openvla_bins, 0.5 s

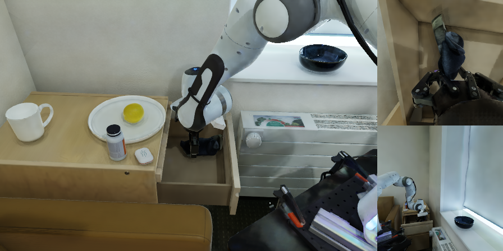R 18 95 1120, 0 77 63, 4 63 -77, 54. Camera 829, 0 -77 -64

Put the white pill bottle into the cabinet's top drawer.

128 128 128 128 128 128 255
